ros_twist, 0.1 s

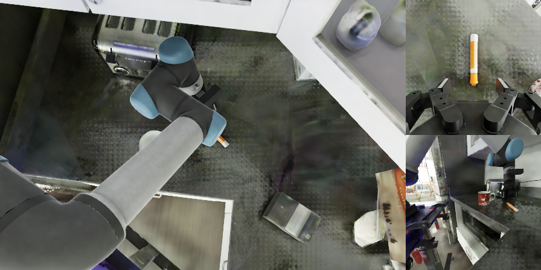R 682 82 67, -5 -34 -94, -99 15 0, 77. Camera 444 -97 930, 21 16 -96, 60 -80 0

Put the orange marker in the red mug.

twist: {linear: {x: -0.007, y: -0.003, z: -0.027}, angular: {x: 0.00, y: 0.00, z: 0.00}}
gripper: {position: 0.077}
